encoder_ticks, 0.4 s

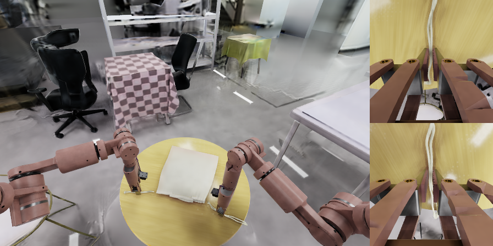R joints -59 98 74 -76 9 103 -23, 403 -151 20, 1 -1 -100, 84 -54 1, 7. L joints -130 -92 141 -65 -34 86 26, 495 208 19, 0 0 -100, -100 -7 0, 6. Torso joints 108. Base. Camera 56 0 740, 79 0 -61, 0 -100 0
1377,3164,2885,1178,2153,3223,1786,7,566,1001,3657,1310,1660,3021,2345,6,108,0,0,2048

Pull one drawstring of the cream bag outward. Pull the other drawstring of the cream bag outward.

1360,3144,2885,1141,2167,3238,1784,0,574,1021,3649,1293,1656,3024,2355,0,108,0,0,2048
